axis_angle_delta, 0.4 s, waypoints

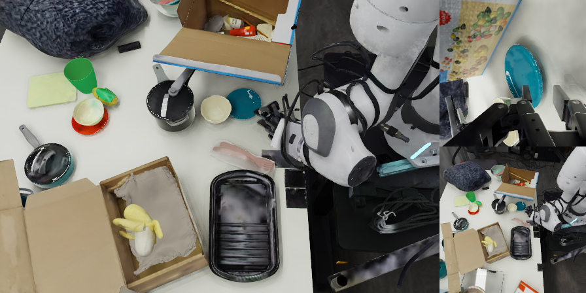R 388 -13 35, 51 -66 -55, -34 43 -83, 30. Camera 438 498 854, 6 -46 -89, -100 -7 -3

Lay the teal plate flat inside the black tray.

position: 0.9 -0.6 -1.3; rotation: -0.90 -0.44 0.03 0.7; gripper: 2.9
